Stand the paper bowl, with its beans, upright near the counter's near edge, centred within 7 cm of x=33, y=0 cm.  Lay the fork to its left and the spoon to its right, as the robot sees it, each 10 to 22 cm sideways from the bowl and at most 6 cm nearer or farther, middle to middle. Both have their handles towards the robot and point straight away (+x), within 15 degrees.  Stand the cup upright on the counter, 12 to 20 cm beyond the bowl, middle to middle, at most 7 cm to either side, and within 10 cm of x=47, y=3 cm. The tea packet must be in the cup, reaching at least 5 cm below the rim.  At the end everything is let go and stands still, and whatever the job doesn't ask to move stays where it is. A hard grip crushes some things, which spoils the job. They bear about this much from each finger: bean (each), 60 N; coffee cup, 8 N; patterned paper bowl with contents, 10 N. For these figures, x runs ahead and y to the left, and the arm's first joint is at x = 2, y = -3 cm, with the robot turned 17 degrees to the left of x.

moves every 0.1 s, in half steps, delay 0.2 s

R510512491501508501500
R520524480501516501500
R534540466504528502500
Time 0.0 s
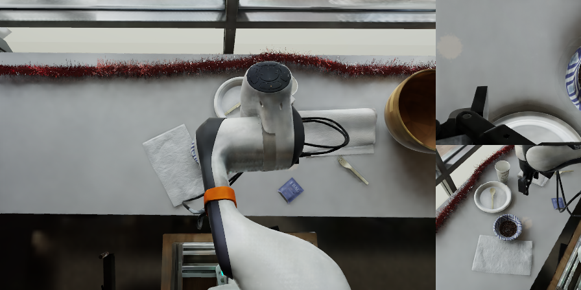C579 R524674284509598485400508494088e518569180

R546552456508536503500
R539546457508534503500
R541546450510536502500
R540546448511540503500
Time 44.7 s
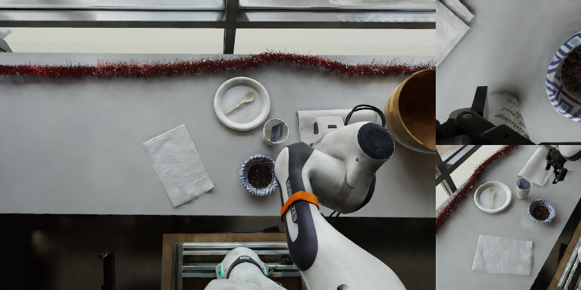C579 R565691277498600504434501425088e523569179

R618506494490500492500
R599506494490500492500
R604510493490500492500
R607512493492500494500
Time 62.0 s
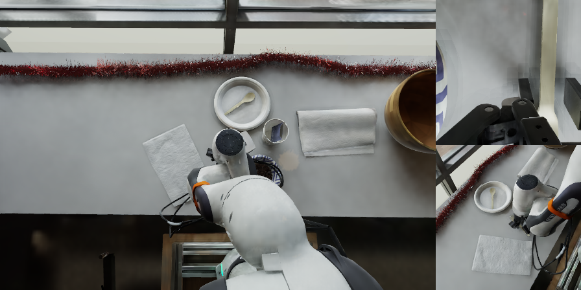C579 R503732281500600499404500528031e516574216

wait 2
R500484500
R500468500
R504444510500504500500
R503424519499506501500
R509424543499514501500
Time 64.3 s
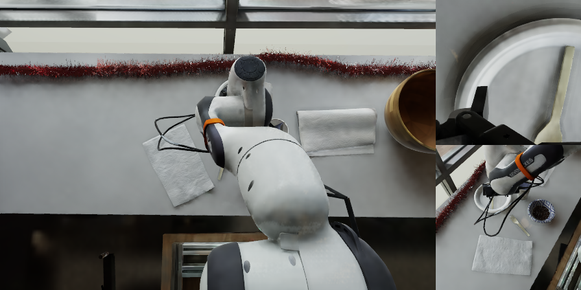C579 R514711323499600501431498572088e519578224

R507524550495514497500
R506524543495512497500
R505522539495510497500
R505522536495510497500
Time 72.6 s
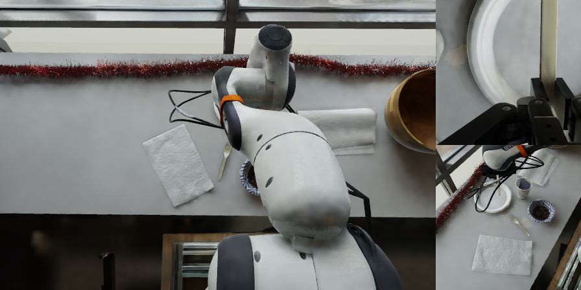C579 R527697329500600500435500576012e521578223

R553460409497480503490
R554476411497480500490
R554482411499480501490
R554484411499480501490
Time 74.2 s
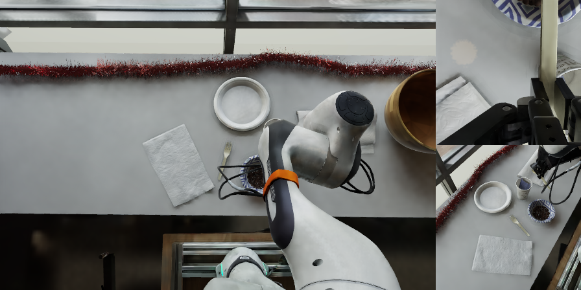C579 R554687285497600498413499549012e520569184

R561538440503482495490
R558550445503482495490
R555560451502484493490
R552568456502484493490
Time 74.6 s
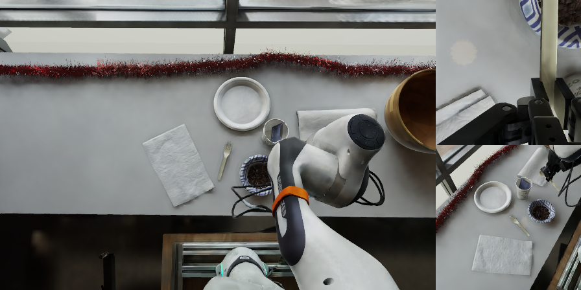C579 R560692275497600498409498542012e521569180

R553574460502486493490
R553580463502486493490
R548562476500488494490
R546566480499490493490
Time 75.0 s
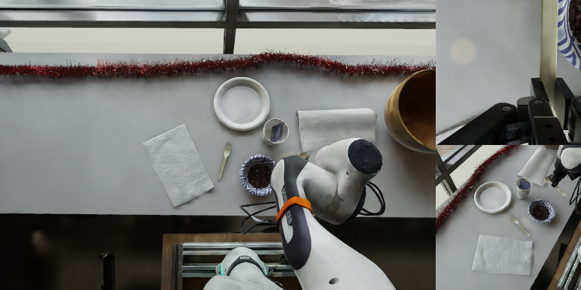C579 R564702267497600499407498536012e522569181

R548572484499490493490
R546580483499490493490
R543582485497492494490
R537576494497494497490
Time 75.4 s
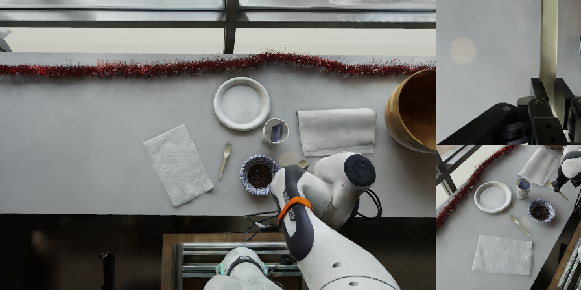C579 R567712263498600500405498532012e525569186

R532566503
R529556509
R528546513
R525538516
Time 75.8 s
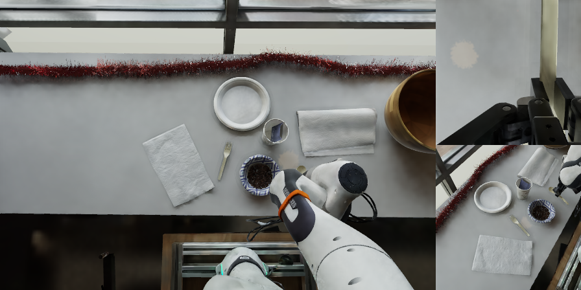C579 R569722259498600499404499529012e528570196

R524530518
R524526521
R523524522
R523524522
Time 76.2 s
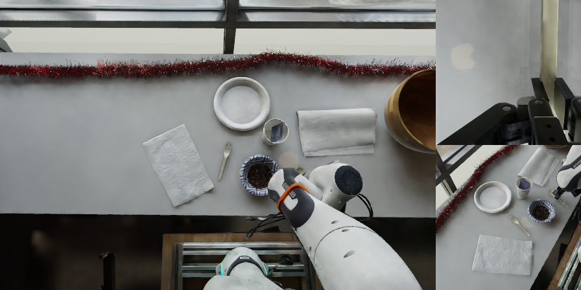C579 R569728258498600499404498529012e530571202

R524524524
R523518525
R523514525500496494490
R521508527
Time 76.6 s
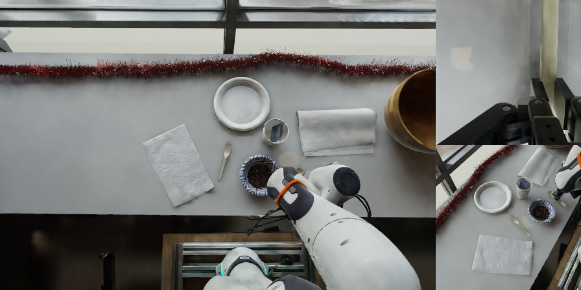C579 R570730258498600499404498529012e531572206

R520506525
R520504525
R521504524
R519504521
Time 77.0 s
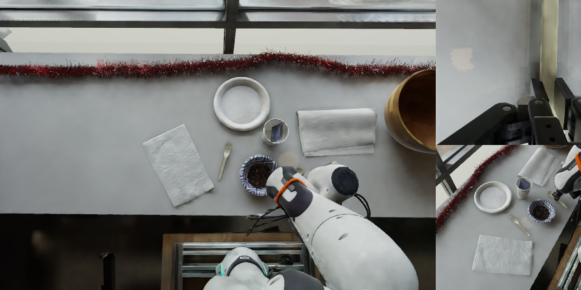C579 R570731258499600499404499529012e531573207

R515506514
R508504506
R503502500
hold
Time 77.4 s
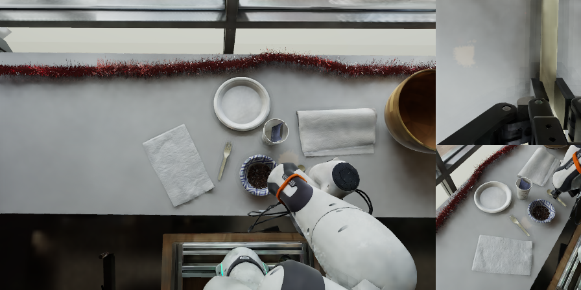C579 R572731261500600499404500528012e531573210

hold
R499496499
R499496499
R499496499
R499496499
R499496499
R499496499
R499496499
R499496499501500501519
R499496499501500501519
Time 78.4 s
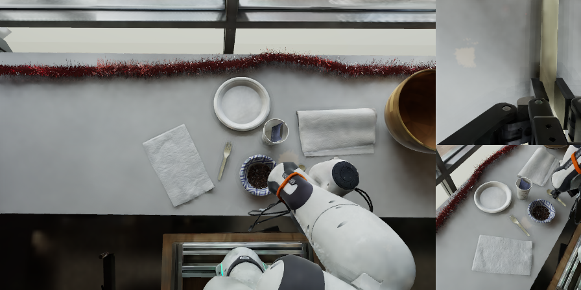C579 R573732261500600499404501528012e532574211

R499496499501500501519
R497498497500500500510
R497500497
R496500496
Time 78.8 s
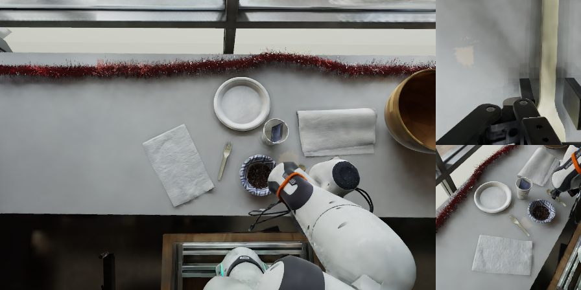C579 R573732261501600499404501527030e532574210

R496500496
R497500497
hold
hold
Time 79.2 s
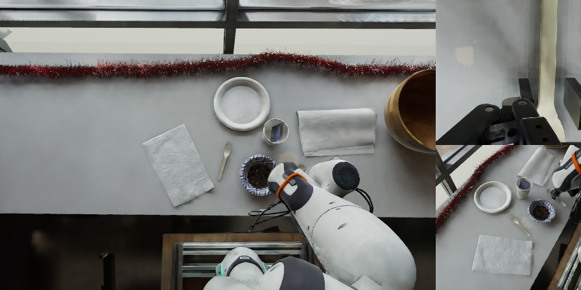C579 R573732261500600499404501527030e532574210

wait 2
R500486500
R500472500
R497442500
R494418500
R492398500500504503540
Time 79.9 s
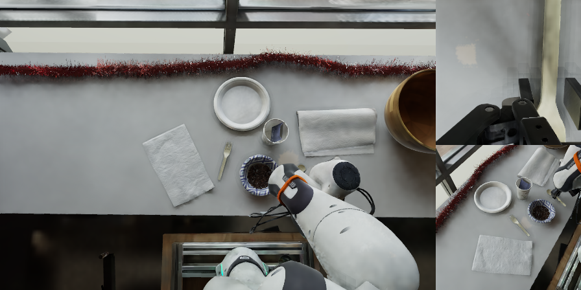C579 R573730261501600499403502526030e531573207

R492386500501504504540
R495396497503506503540
R499408496501506501540
R500440494500504500538
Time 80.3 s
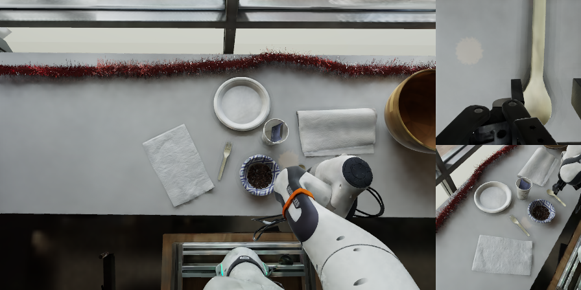C579 R572717261500600499403501526046e528570194

R500468494499504499529
R502488496497504500520
R500500494497504500511
R502502496
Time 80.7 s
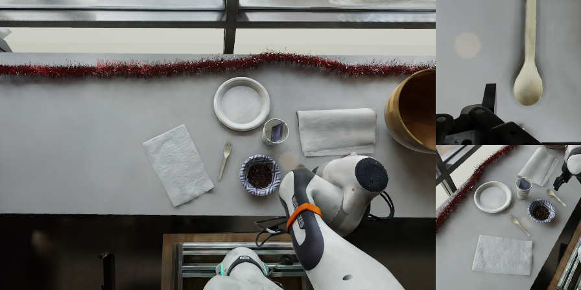C579 R572708261500600501404500527081e525569182

R503502497
hold
hold
hold
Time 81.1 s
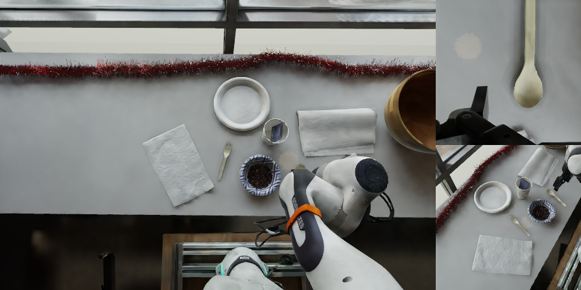C579 R572708261500600500404500528088e525569182

hold
hold
R503500503
R503500503
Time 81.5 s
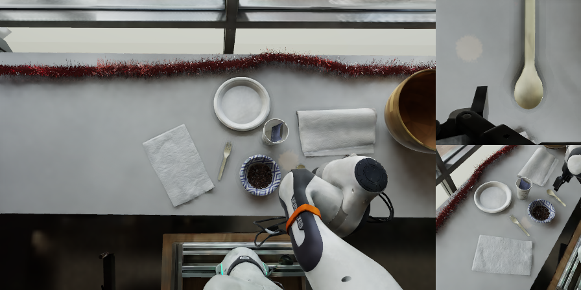C579 R572708261500600500404500528088e524569182

R503500503
R503500503
R503502503
hold
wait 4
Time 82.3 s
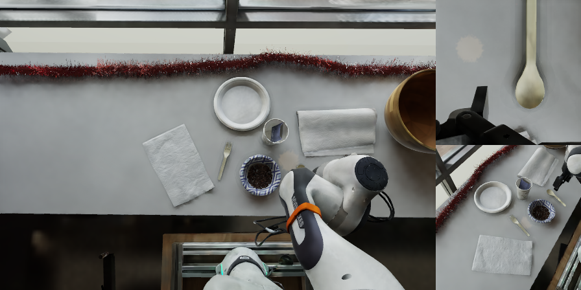C579 R572708261500600499404500528088e525569183

hold
hold
hold
hold
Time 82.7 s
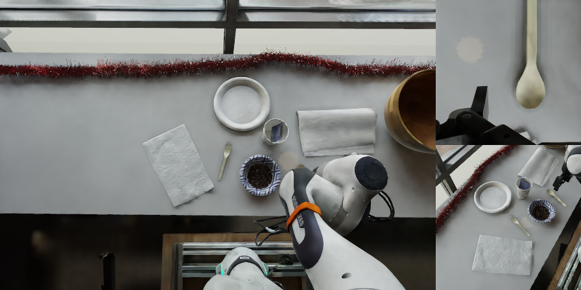C579 R573708261500600499404500528088e525569183

done
